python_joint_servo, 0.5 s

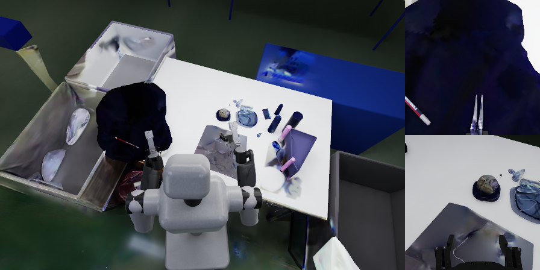R joints -9 12 3 -125 10 61 6, 466 -219 169, 80 13 -59, 14 -99 -2, 70. L joints 11 7 7 -115 -32 55 43, 429 273 69, 64 26 -72, 28 -96 -9, 19. Camera -184 -16 1363, 48 -3 -88, -4 -100 2
right.servo_j([-0.155, 0.212, 0.055, -2.181, 0.179, 1.068, 0.097])
right.gripper.move(0.070)
left.servo_j([0.184, 0.128, 0.130, -2.001, -0.556, 0.955, 0.753])
left.gripper.move(0.019)

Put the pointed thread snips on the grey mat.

left.servo_j([0.128, 0.069, 0.147, -2.094, -0.639, 1.091, 0.906])
left.gripper.move(0.000)
